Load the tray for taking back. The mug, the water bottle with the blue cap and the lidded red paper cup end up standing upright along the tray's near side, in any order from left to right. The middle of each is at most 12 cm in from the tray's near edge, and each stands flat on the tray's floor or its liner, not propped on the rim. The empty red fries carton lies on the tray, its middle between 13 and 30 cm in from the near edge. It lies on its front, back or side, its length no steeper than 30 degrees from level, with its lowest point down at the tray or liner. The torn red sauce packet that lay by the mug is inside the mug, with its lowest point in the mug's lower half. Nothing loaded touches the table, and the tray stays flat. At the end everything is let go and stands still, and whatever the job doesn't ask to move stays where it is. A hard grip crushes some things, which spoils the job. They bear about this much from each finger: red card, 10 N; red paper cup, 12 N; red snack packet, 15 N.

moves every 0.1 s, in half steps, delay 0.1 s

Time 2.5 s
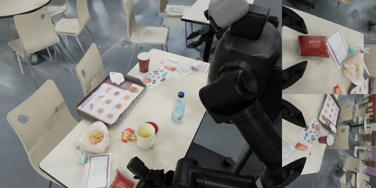C544 R568686560420558516518498598092e635679476 L485738356443577530548501588084e598658323

L489512504500502500494
L497506504500502500495
L498500502500500500494
L498498502500500500494e496494489
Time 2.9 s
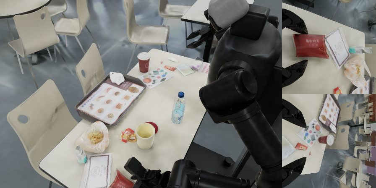C544 R568686560420558516518498598092e635679476 L483740357444577531548501588079e594658320

L498498500500500500494e496494489
L500500500500500500494
L500500500500500500494
hold
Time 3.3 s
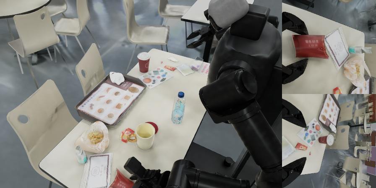C544 R568686560420558516518498598092e635679476 L483740358444577531548500588072e593657319

hold
hold
hold
hold
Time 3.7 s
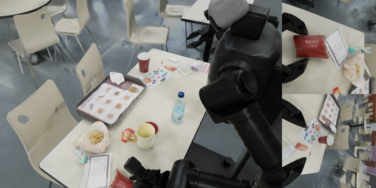C544 R568686560420558516518498598092e635679476 L482740358444577531548501588072e593657319

L500474500
L500448502
L489406516
L486380532500502502500e484494485
L477384549501504504500e469508490
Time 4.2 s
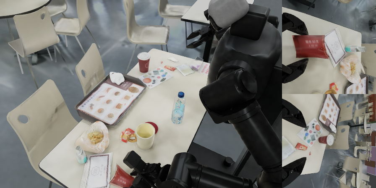C544 R568686560420558516518498598092e635679476 L483729360445578531548499588071e593656318

L473406550499506506500
L476438542501504504500
L480454531
L489476514
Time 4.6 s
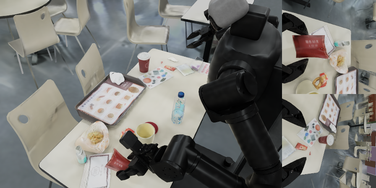C544 R568686560420558516518498598092e635679476 L480714368445577532550499586071e587660318

L493486507e493498495
L498496500e497494491
L499500496
hold
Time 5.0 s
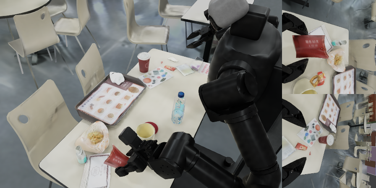C544 R568686560420558516518498598092e635679476 L479711370445577533551500586071e585661318

hold
hold
hold
L492494523498502502500
L484488546498504502500
